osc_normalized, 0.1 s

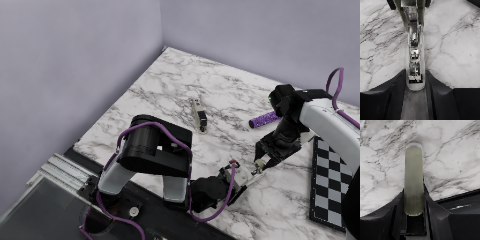R 291 -69 99, -2 0 -100, -51 -86 1, 29. L 237 -36 22, 82 -52 -23, -54 -84 -2, 29. Camera -111 -6 726, 54 29 -79, 47 -88 -1

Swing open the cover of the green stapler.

[0.023, -0.014, 0.000, 0.000, 0.000, 0.000, 0.41, -0.002, -0.002, -0.006, 0.003, -0.004, -0.005, 1.00]
